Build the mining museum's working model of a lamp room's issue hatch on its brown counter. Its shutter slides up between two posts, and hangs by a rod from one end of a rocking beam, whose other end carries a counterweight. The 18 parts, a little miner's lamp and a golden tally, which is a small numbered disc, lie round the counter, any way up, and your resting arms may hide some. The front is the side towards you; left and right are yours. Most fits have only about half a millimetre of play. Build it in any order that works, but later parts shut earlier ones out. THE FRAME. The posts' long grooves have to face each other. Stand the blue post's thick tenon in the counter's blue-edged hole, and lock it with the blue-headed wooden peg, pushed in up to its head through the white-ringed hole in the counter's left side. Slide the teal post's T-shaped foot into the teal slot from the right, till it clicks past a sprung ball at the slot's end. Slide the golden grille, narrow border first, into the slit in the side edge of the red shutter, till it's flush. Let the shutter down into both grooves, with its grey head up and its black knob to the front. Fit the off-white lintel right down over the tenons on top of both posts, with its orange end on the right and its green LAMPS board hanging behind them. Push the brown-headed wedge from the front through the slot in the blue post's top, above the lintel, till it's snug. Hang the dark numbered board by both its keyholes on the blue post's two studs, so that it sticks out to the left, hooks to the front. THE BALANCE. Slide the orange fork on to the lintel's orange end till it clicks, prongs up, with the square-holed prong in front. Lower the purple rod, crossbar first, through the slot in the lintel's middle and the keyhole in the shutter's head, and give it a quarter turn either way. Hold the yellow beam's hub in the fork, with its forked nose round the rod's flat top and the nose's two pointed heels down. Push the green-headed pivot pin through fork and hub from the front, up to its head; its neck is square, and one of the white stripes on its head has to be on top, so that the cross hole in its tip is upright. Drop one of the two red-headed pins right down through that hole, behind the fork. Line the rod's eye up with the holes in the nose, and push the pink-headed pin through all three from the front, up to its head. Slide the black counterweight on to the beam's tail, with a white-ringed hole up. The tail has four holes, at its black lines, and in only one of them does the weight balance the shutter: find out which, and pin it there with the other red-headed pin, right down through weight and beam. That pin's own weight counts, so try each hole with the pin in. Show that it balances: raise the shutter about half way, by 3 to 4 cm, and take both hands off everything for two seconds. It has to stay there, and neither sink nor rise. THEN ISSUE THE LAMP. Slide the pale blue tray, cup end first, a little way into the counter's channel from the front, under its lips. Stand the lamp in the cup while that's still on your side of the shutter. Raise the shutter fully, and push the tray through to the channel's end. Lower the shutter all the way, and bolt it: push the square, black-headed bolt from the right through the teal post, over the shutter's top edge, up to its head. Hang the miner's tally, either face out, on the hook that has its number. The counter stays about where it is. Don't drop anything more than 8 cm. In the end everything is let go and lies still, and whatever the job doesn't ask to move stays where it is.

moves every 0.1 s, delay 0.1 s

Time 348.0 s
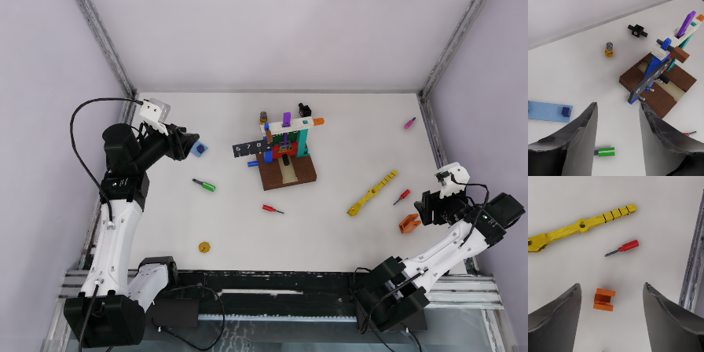C561 R604700344479550584595488530055 L450665378556515581583489445036

R505534482499502502500
R503531487501501504500
R501524491502500504500
R500516495504499503500
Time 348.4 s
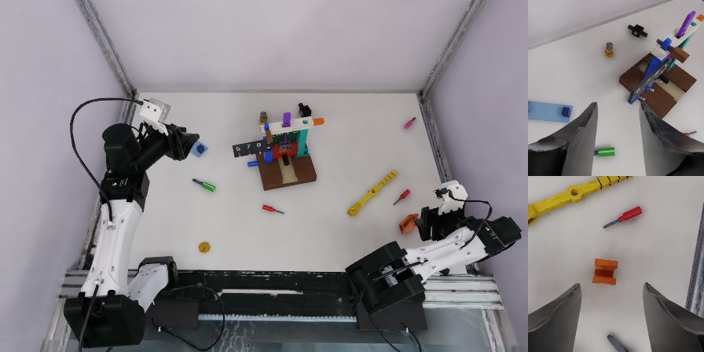C561 R607713337483555582597493525055 L450665378556515581583489445036

R498510498505500503500
R497508499505500504500
R496507499505501505500
R496506500506501506500
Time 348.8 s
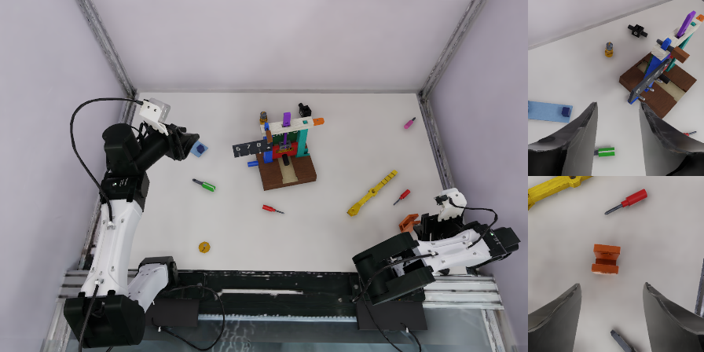C561 R608717335483556581597495524055 L450665378556515581583489445036

R496505500506502506500
R495505501506502506500
R495504501506502506500
R495502502506501506500
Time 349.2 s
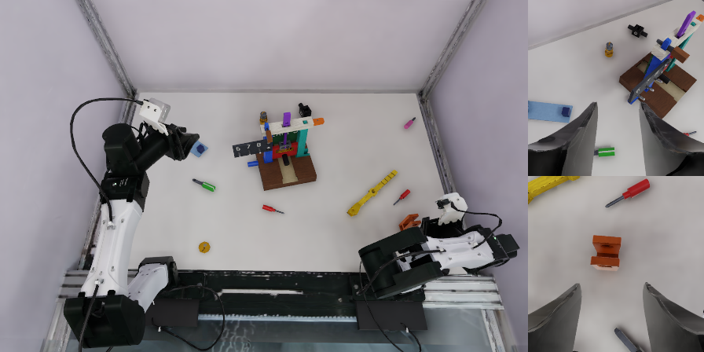C561 R608720333482556581598499522055 L450665378556515581583489445036

R496500503506501504500
R496497504506500503500
R496496505507500502500
R496495505507501502500
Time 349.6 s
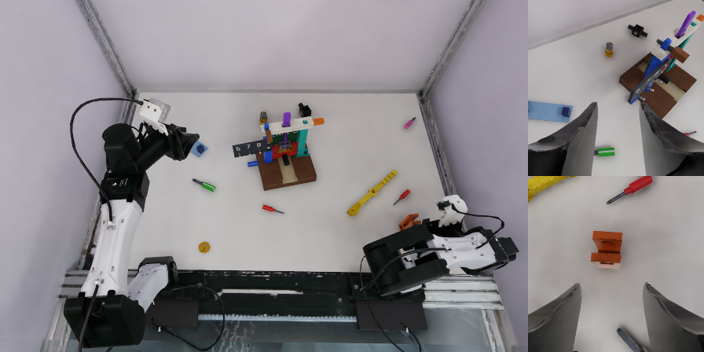C561 R608721333482556581598500522055 L450665378556515581583489445036

R496495505507501502500
R496496505506501502500
R498496504504500501500
R499497502
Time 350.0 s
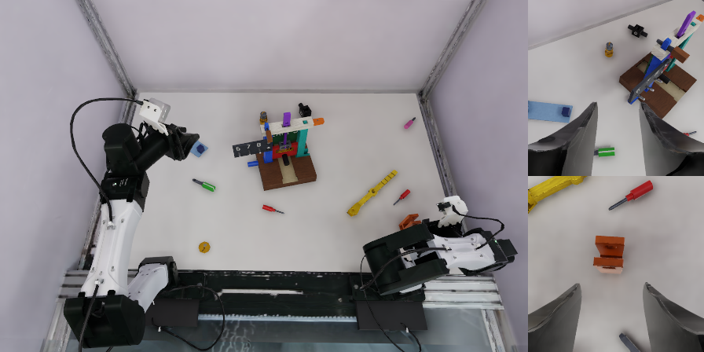C561 R607721334481552583598501521055 L450665378556515581583489445036

R500498501
hold
hold
hold
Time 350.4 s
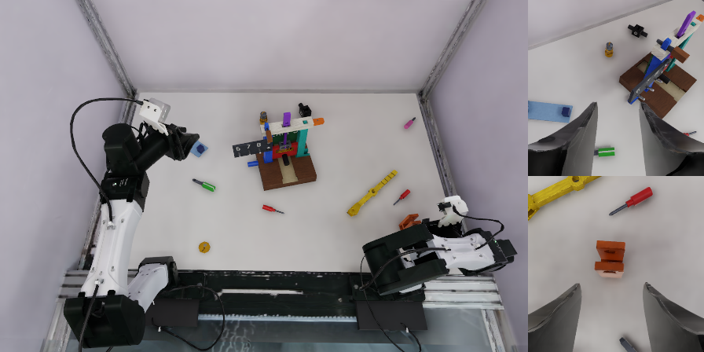C561 R607720334481550585598501521055 L450665378556515581583489445036

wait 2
R497501498494502505500
R493502495488503511500
R491503493483506515500
R492503490478507517500
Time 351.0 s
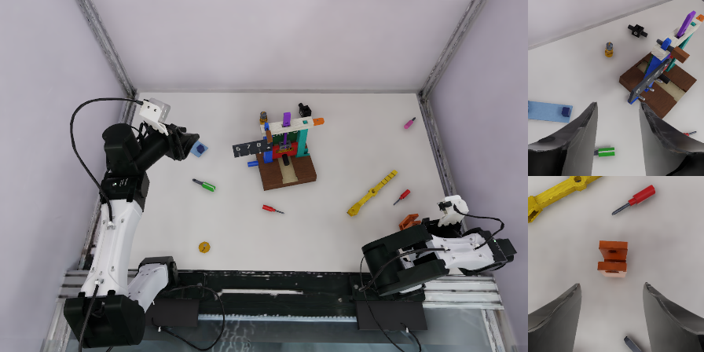C561 R606720334480551583598506520055 L450665378556515581583489445036

R494502488476510517500
R495502486474512517500
R495502484473513517500
R495501484473514516500
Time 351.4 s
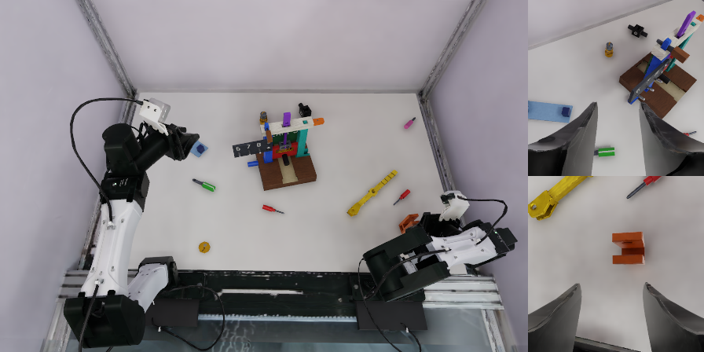C561 R603720333476562575596524512055 L450665378556515581583489445036

R497500484472516515500
R497499484472517513500
R498498484472518512500
R499498485472519510500
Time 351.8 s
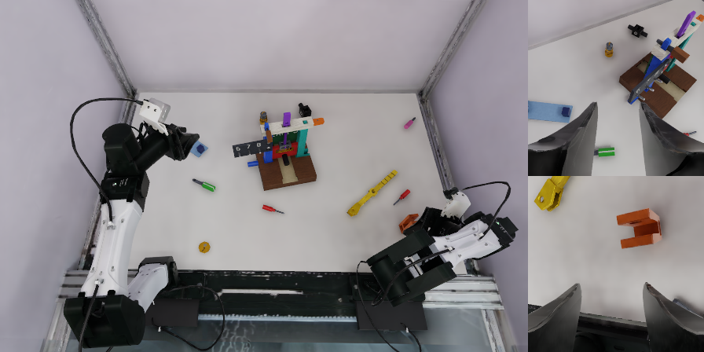C561 R600720329474574562591539491055 L450665378556515581583489445036

R501498486472520509500
R502498487472521507500
R504498489473522505500
R506498491473523503500
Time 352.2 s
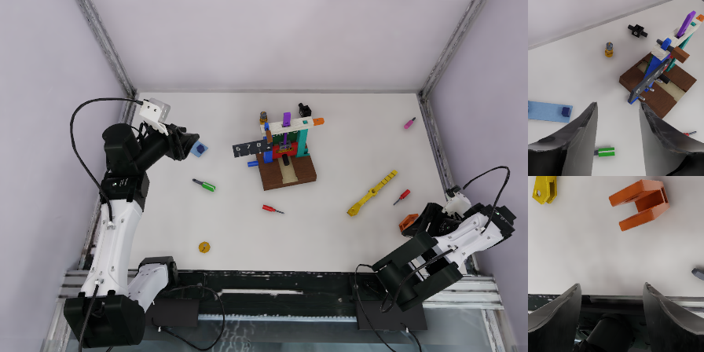C561 R599719327475584548584544468055 L450665378556515581583489445036

R508498493474524500500
R509498494475525498500
R511498497476526496500
R513499499477527494500
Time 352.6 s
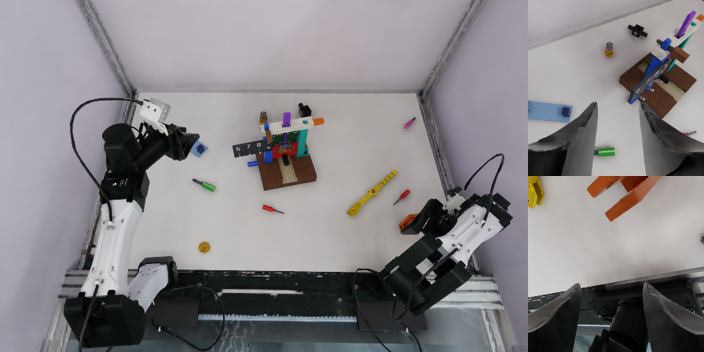C561 R598719327479592534575537445055 L450665378556515581583489445036

R514499503479529492500
R515500505480529490500
R518500510483530487500
R520501514485531484500
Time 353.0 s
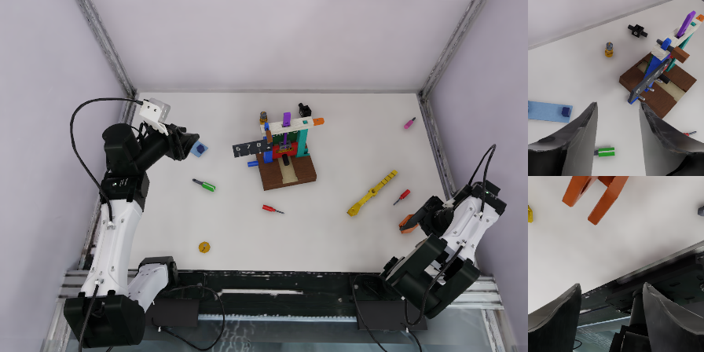C561 R598719328487597520561524425055 L450665378556515581583489445036

R522501518489531482500
R523501520491532480500
R524499522494531480500
R524499522496529480500
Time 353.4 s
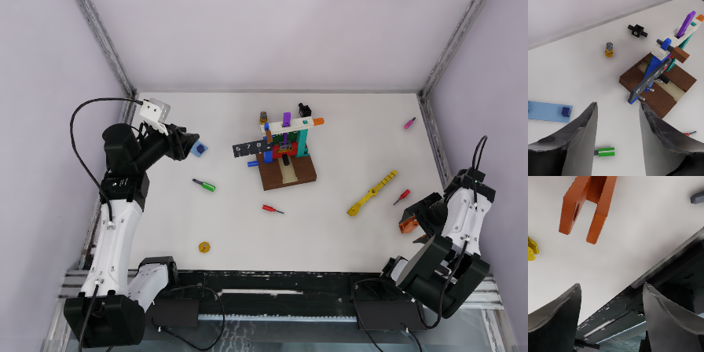C561 R599720331498599512546511412055 L450665378556515581583489445036

R523498521498525481500
R522497518500521483500
R522496517501518484500
R521495517502516484500
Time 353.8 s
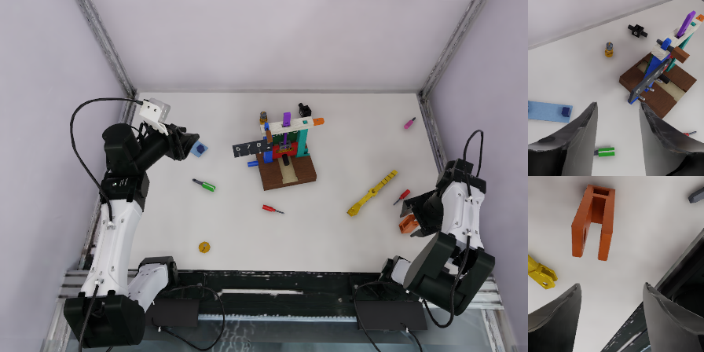C561 R600721336509599507529504404055 L450665378556515581583489445036

R520495517502515484500
R519495517502514485500
R519495514501512486500
R519495512501509488500
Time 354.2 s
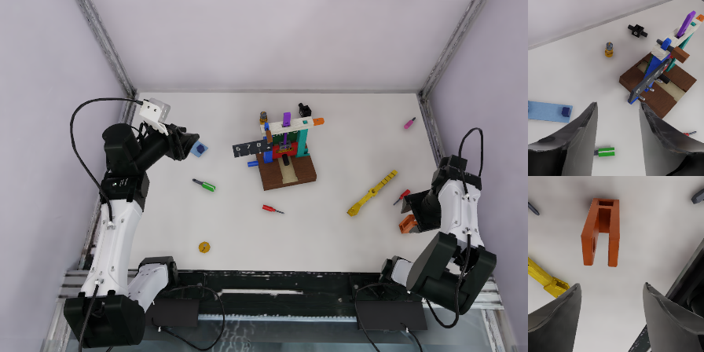C561 R601721338516599506518504402055 L450665378556515581583489445036

R518495509501506489500
R517494508501504490500
R516494507501503490500
R516494507501503491500
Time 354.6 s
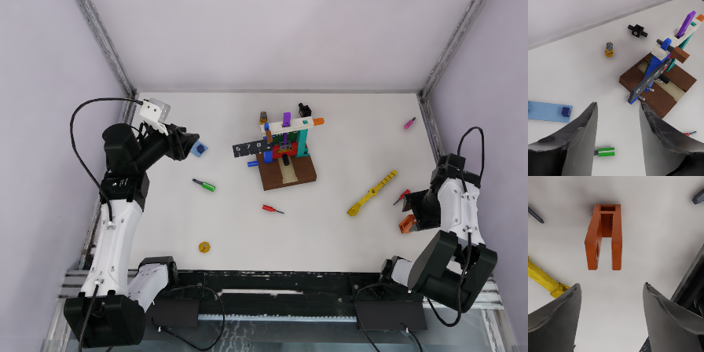C561 R602721340519598506514503401055 L450665378556515581583489445036

R514495506501502492500
R511497504500501494500
R507499501499501496500
R503500499
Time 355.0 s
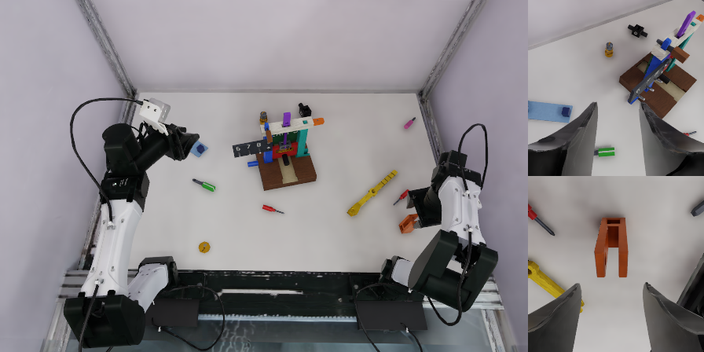C561 R606720341525597506512503401055 L450665378556515581583489445036

hold
hold
hold
hold
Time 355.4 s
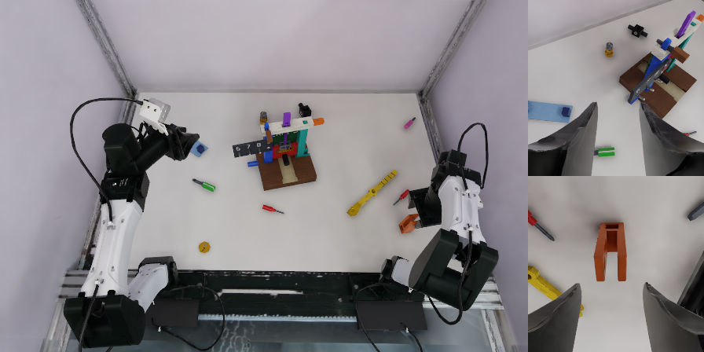C561 R606720341526596506512503401055 L450665378556515581583489445036

R503509505502500499500
R507516509503500498500
R507518509503500498500
R505523502
R503523497499499501500
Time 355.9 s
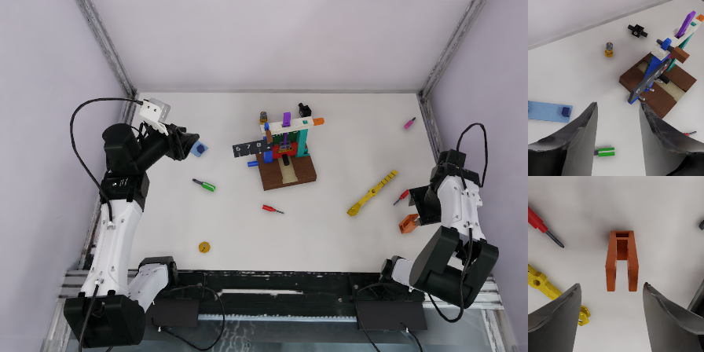C561 R608722344528596509512506401055 L450665378556515581583489445036

R502523495
R501521494497499501500
R500517494497499501500
R499515494497499502500
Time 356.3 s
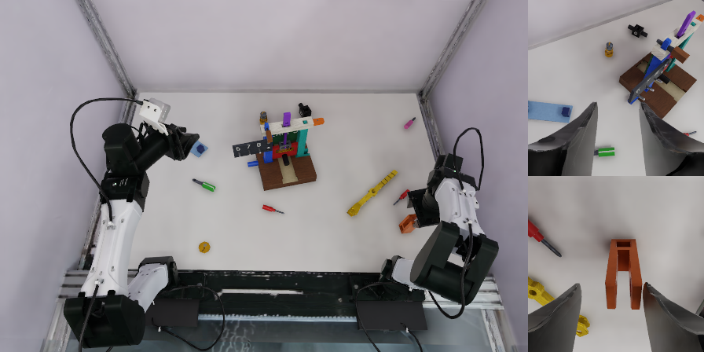C561 R608727344528595509512506401055 L450665378556515581583489445036

R499515492497499502500
R498517490496499502500
R498518488496499502500
R498515489496499502500
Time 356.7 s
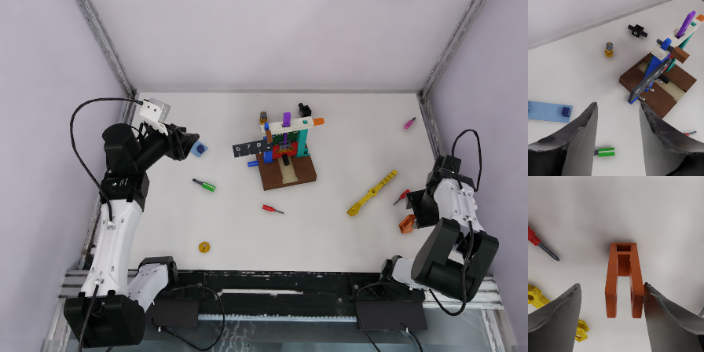C561 R608729344528596508512505401055 L450665378556515581583489445036

R499512490496499502500
R499509492497499502500
R499509492497499502500
R499508492497499502500
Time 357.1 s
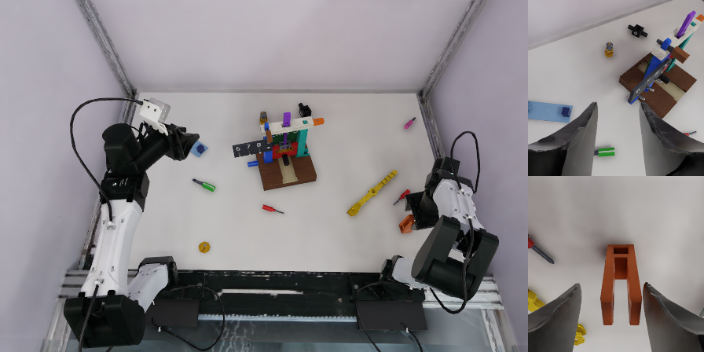C561 R608730344528596508512504401055 L450665378556515581583489445036

R498508492497499502500
R498507492497499502500
R498505495
R498502498
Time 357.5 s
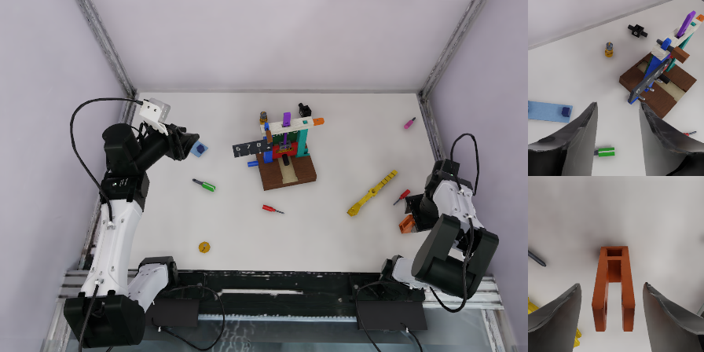C561 R608732342527596505512502401055 L450665378556515581583489445036

hold
hold
hold
R499500500500500500460
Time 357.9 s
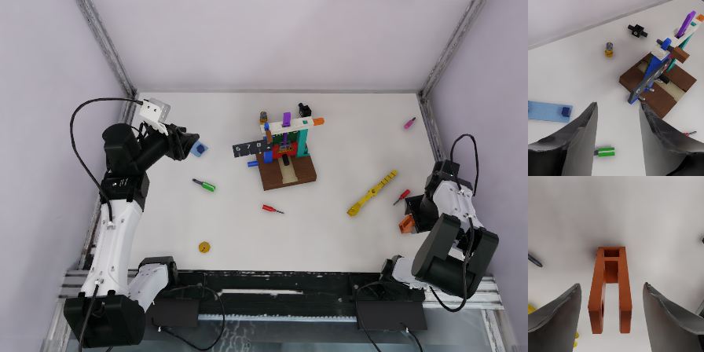C561 R608732342527596505513502401055 L450665378556515581583489445036

R500500500500500500460
R500500500500500500460
R500500500500500500471
R500500500500500500471
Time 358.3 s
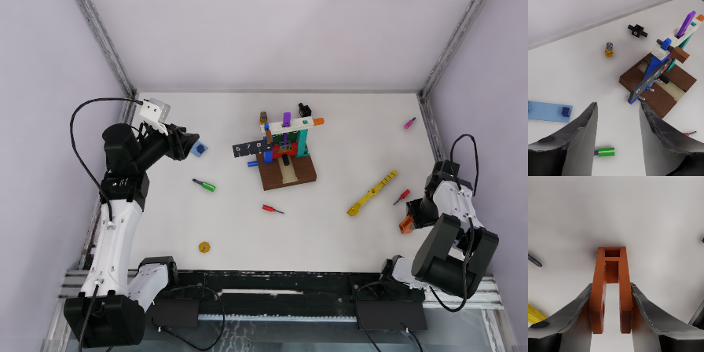C561 R608732342526596505513502401030 L450665378556515581583489445036

R500500500500500500471
R497492495497498502490
R493484489494497504490
R492474494495491504490
R492464503497486504490
R492468510498480504490
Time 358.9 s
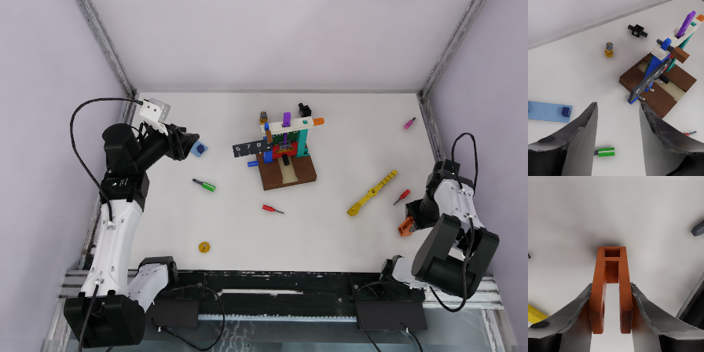C561 R607730340523597501516497401030 L450665378556515581583489445036

R489476509497476506490
R485486505494474507490
R483492502493473508490
R484491504494473508490
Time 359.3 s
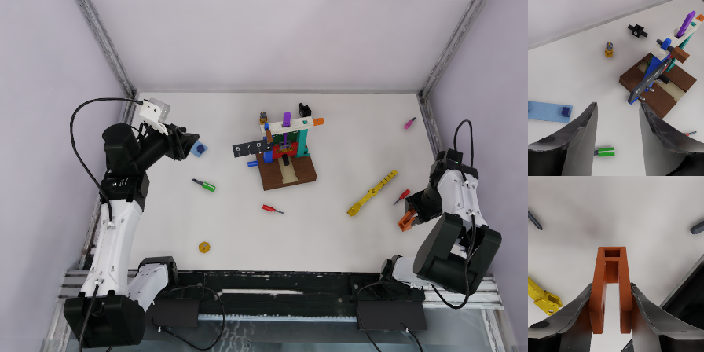C561 R604725342517599502539495408030 L450665378556515581583489445036

R485490506495472508490
R486490508495472509490
R486490508495472509490
R487490508496472509490
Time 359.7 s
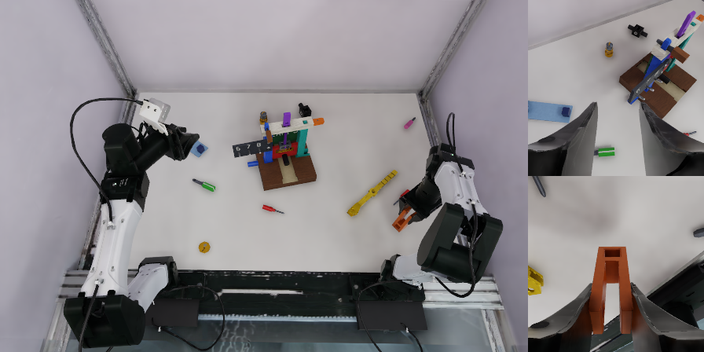C561 R600724343510600500559494419030 L450665378556515581583489445036

R488490509497472509490
R489490511498471509490
R490490513499471508490
R492490517500471508490
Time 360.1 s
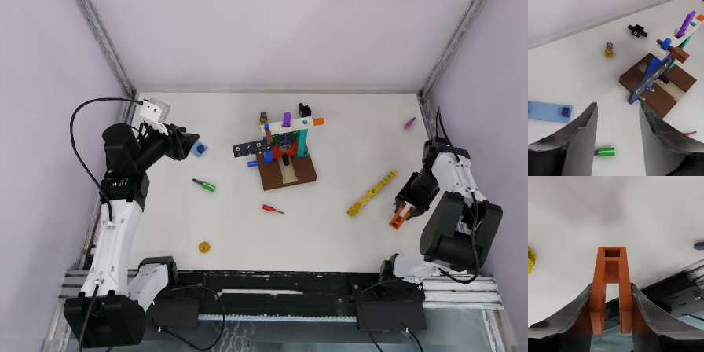C561 R598724346502600498578497437030 L450665378556515581583489445036

R494490519501471508490
R497490523502471508490
R498491525503470508490
R500492529504470507490
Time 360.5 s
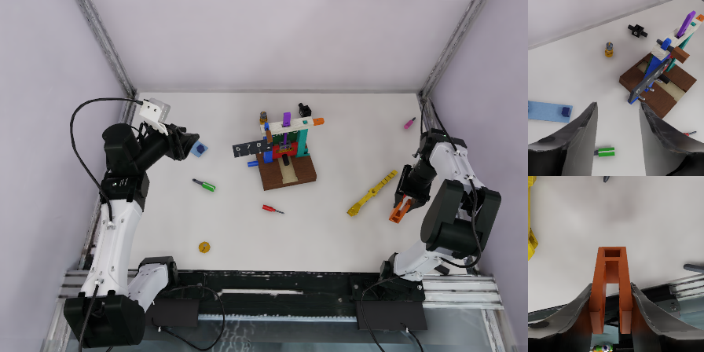C561 R597723352496600498593503463030 L450665378556515581583489445036

R501492533505470507490
R505493537507470506490
R508493540508471505490
R511494542510472504490
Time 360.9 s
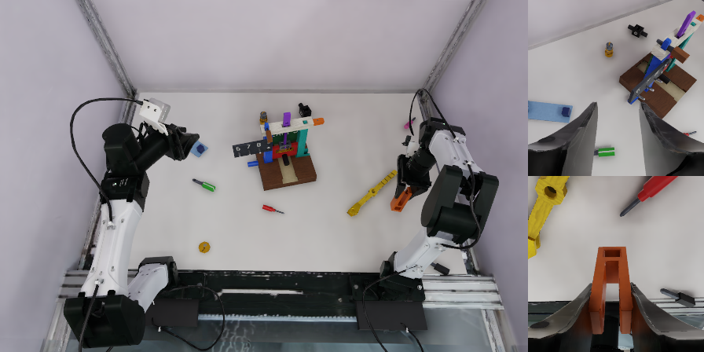C561 R599723361492600501599508486030 L450665378556515581583489445036

R514495545511472503490
R509495535509479503490
R512495537510480502490
R515495539511480502490
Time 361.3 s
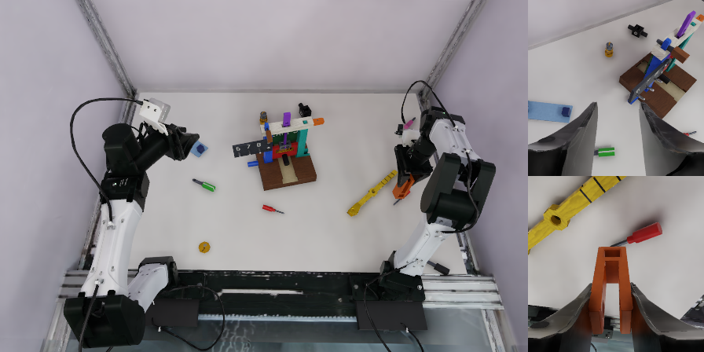C561 R603724371489599504599511510030 L450665378556515581583489445036

R515494537511483501490
R517496541512482500490
R517497542512481500490
R515495539511483500490
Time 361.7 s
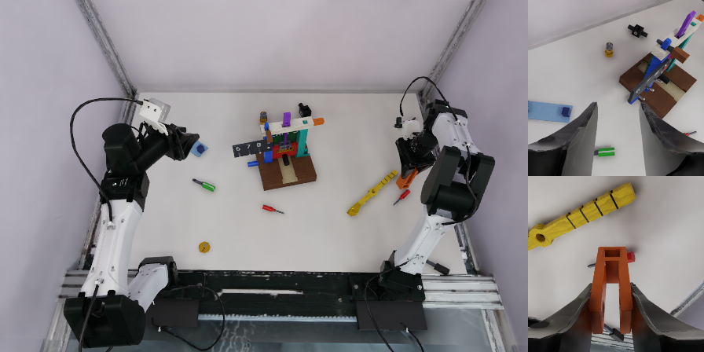C561 R608725381487599510595509529030 L450665378556515581583489445036

R517496541512484499490
R516496537512486499490
R516495538513487499490
R512494532511490500490
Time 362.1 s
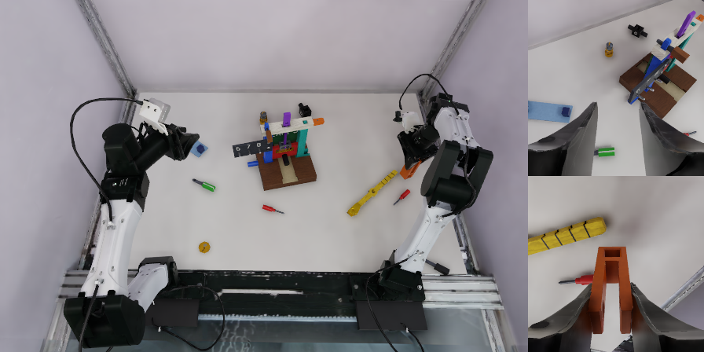C561 R613727389487598515591505541030 L450665378556515581583489445036

R510498527509492500490
R507501522508494500490
R506503520507495500490
R505502519506496501490
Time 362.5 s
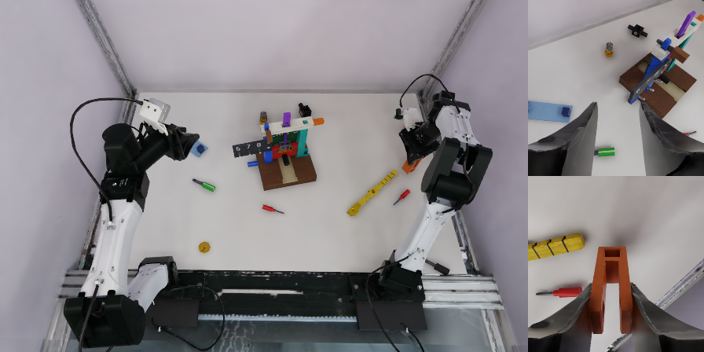C561 R616729394487597519588502548030 L450665378556515581583489445036

R504500516506497501490
R502499513505498501490
R501498510505499501490
R499500508504500502490
